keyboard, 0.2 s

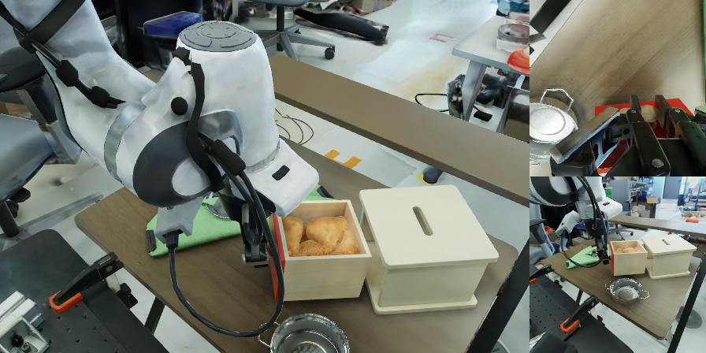R -7 491 428, 10 99 12, -7 -11 99, 24. Camera 557, 0 63 77, 100 0 0

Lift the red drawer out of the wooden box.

> a4 r40 l1 x24
